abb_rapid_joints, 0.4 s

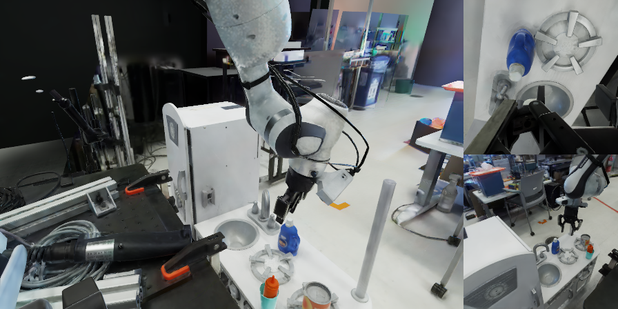R joints -13 66 14 -87 -1 146 -117, 642 37 194, -9 22 -97, -93 -37 0, 58. Camera 222 -418 647, 44 80 -41, 88 -48 0
MoveAbsJ [-12.9,65.5,14.1,-87.3,-0.9,145.6,-116.7], vmax, fine, tool0;
g_MoveTo 57.9;

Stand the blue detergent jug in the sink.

MoveAbsJ [-5.9,83.1,13.2,-56.8,-0.7,133.7,-112.2], vmax, fine, tool0;
g_MoveTo 58.3;
